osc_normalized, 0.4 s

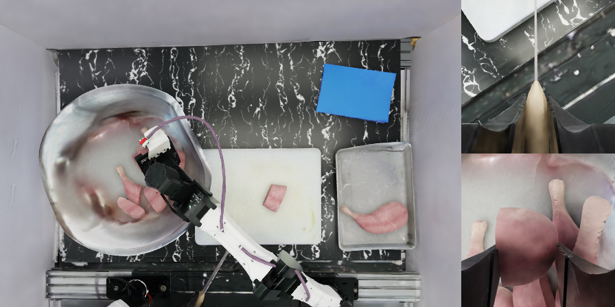R 434 238 80, 55 65 -53, 54 -76 -37, 54. L 27 91 105, 65 -41 -64, -54 -84 -1, 20. Camera 455 0 852, -2 1 -100, 0 -100 -1

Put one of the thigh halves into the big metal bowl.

[0.010, 0.022, -0.109, 0.008, -0.003, 0.000, 0.70, 0.000, 0.000, 0.000, 0.000, 0.000, 0.000, 1.00]
